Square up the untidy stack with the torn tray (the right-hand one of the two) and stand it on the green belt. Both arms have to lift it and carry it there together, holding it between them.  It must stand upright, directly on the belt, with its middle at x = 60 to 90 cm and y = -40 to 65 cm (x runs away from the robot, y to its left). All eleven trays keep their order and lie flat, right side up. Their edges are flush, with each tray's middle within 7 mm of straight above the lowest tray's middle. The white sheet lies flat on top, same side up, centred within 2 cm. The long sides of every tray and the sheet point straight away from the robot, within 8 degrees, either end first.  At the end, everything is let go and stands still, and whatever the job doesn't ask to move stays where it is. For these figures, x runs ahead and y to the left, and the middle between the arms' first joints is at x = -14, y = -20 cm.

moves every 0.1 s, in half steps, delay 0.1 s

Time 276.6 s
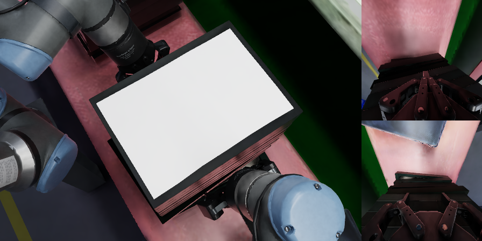C571 R521670273485596523416500446088 L489668326543588483581470551000

R494534506 L505532489
R496522507 L505522492
R495504508 L506506490
R491486513 L509492487
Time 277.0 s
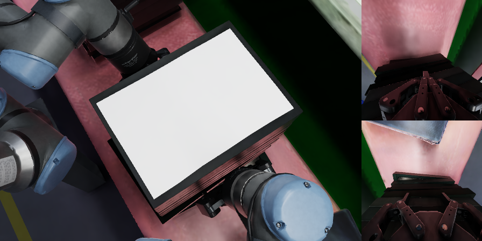C571 R520675274485596523416500446088 L490673324543588483581471551000

R491484506499498502500 L500488481
R493490496499494502500 L491490480500496500500
R493490493502492501500 L484494473500492500500
R494492494502490501500 L484498473500490500500
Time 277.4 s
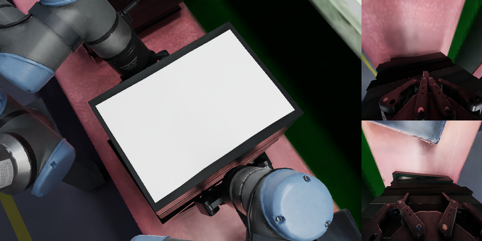C571 R519673274485596522416499445088 L489671322543589484580471552000

R496500495502494501500 L490504482
R497508498 L495510490
R502512494 L496512502
R508512488 L492510509
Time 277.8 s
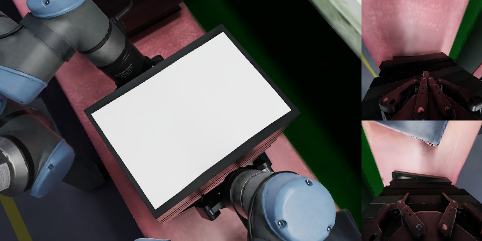C571 R519674273484596522418500442088 L487671319544589486578470555000

R511516486 L489514514
R510520488 L490520515
R506528494 L496528507
R502532497 L499530502
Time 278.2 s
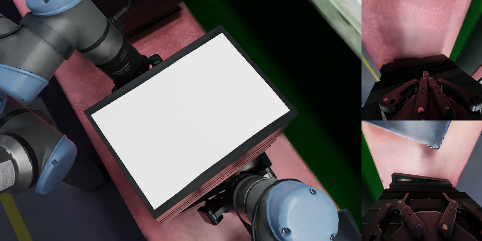C571 R521676271484596522418500442088 L486674322544589485578470555000

R498534503 L503532492
R494534506 L505532492
R494524506 L505524492
R493506507 L506508490
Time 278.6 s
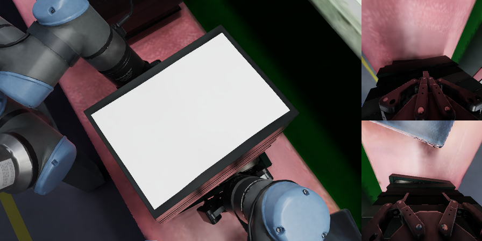C571 R520681272484596522418500442088 L487679321544589485578470555000

R491488511 L509492487
R493484515 L512488493500502500500
R501486513500504500500 L512490508
R502490515 L516494512498506499500
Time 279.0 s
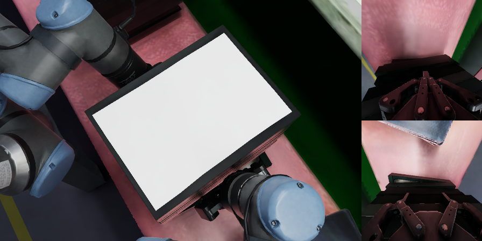C571 R519681273484596521418499443088 L488678320544589486578470555000

R502494515503506502500 L516496512498506499500
R502504511 L510502506
R500508507 L505508503
R505512496 L497510505
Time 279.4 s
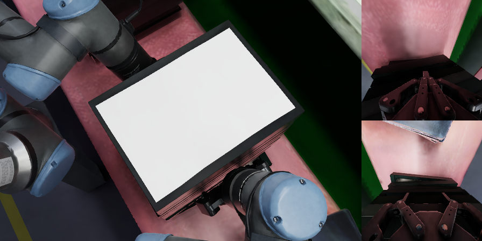C571 R520680275485596523416500445088 L490678322543589485580470552000

R508510488 L492510509
R510514485 L490514512
R509520487 L492520512
R507518493 L495518508
